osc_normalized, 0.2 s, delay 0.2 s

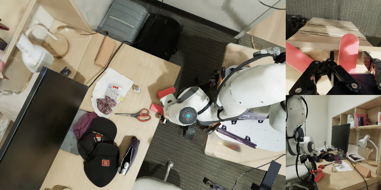R 433 147 14, 17 -1 -99, 9 100 0, 61. Camera 543 169 1006, 2 -8 -100, -97 -24 0

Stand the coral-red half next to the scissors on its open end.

[0.000, 0.000, 0.000, 0.000, 0.000, 0.000, 0.58]
